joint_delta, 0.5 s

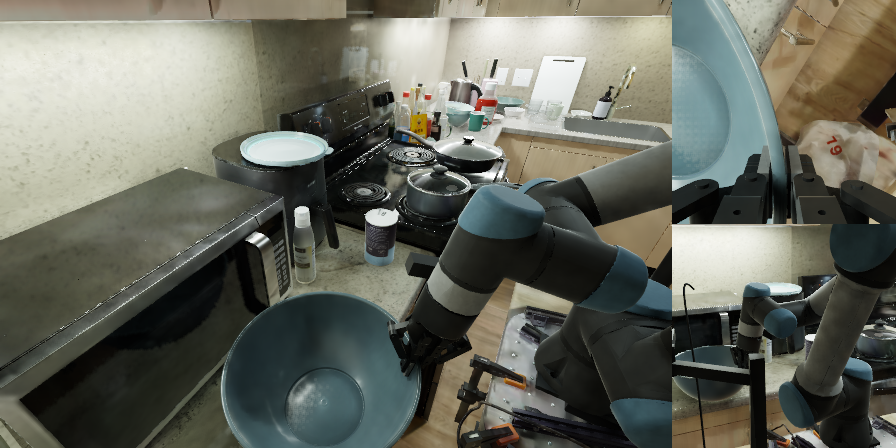R joints -165 -113 147 -137 -86 74, 261 228 76, 20 13 -97, -82 -52 -24, 6. Camera 197 555 533, 45 -72 -53, -85 -53 0

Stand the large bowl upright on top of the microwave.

R505488489518498505494
